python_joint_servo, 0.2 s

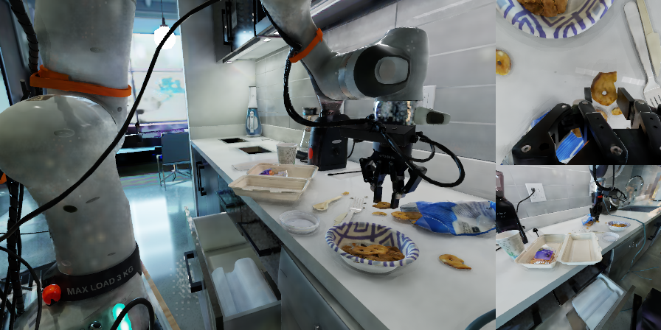R joints -19 14 1 -119 0 133 -14, 549 -178 63, -1 1 -100, 8 100 1, 33. Camera -13 -449 290, 55 80 -24, 82 -58 -4
arm.servo_j([-0.335, 0.246, 0.018, -2.076, -0.001, 2.316, -0.246])
arm.gripper.move(0.033)

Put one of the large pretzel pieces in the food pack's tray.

arm.servo_j([-0.332, 0.244, 0.020, -2.076, -0.002, 2.314, -0.249])
